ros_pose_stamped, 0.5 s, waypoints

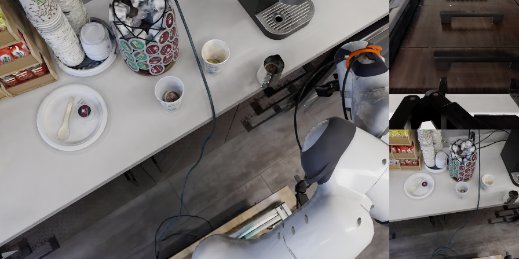R 347 -587 9, 47 2 -88, -3 100 1, 78. Camera 163 25 1086, 23 -13 -96, -49 -87 0
pose: {position: {x: 0.3466, y: -0.5867, z: 0.0092}, orientation: {x: -0.014, y: 0.970, z: 0.009, w: 0.244}}
gripper: {position: 0.0783}

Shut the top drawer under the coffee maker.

pose: {position: {x: 0.3184, y: -0.5715, z: 0.0265}, orientation: {x: -0.019, y: 0.971, z: 0.007, w: 0.240}}
gripper: {position: 0.0883}
